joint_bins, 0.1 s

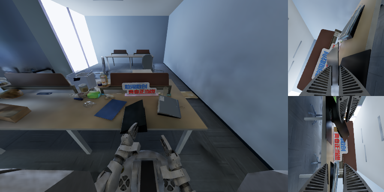R joints -117 -16 -16 -100 -86 -6 -39, 212 -113 44, 97 26 0, 0 0 100, 42. L joints 111 15 13 -112 68 -5 17, 298 85 87, 95 -30 -7, -16 -31 -94, 18. Base. Camera -113 23 636, 84 0 -55, 0 -100 0

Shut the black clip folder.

128 128 128 128 128 128 128 91 120 130 132 143 139 128 140 38 128 128 128
